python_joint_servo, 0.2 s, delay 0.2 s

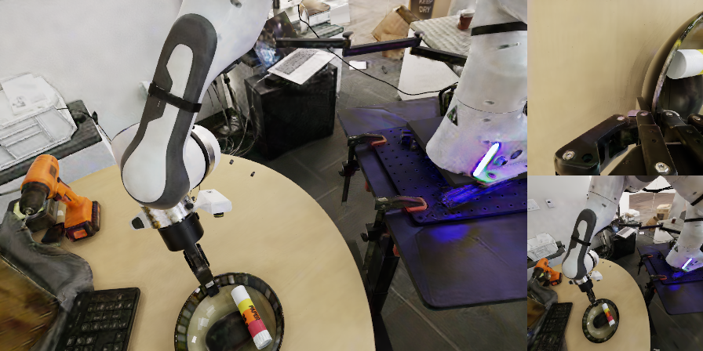R joints -8 55 17 -98 23 136 -41, 577 178 43, -23 47 -85, -36 77 52, 7. Camera 427 458 616, 2 -71 -70, -99 9 -12
arm.servo_j([-0.133, 0.966, 0.294, -1.707, 0.393, 2.380, -0.711])
arm.gripper.move(0.007)

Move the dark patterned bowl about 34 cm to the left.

arm.servo_j([-0.141, 0.968, 0.299, -1.708, 0.398, 2.382, -0.712])
arm.gripper.move(0.000)
